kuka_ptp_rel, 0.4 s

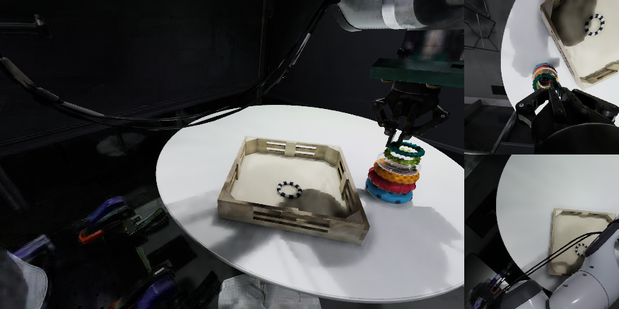R joints -14 50 -6 -69 2 117 -19, 721 -246 133, -1 -3 -100, -3 100 -3, 12. Camera 169 -328 361, 57 64 -52, 75 -66 0

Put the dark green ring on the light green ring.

PTP_REL {A1 0.48, A2 0.35, A3 -0.80, A4 0.65, A5 0.75, A6 -0.55, A7 -0.45}
GRIP(0.0)
